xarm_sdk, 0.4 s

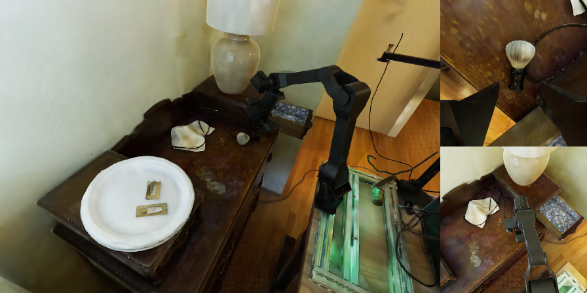R 336 -203 84, 23 -10 -97, 78 -57 25, 58. Camera 162 551 610, 31 -69 -65, -89 -45 6
arm.set_servo_cartesian([335.9, -203.0, 83.6, 165.8, -2.8, 54.7])
arm.set_gripper_position(568)

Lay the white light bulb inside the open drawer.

arm.set_servo_cartesian([350.4, -212.8, 29.8, 165.8, 0.5, 53.7])
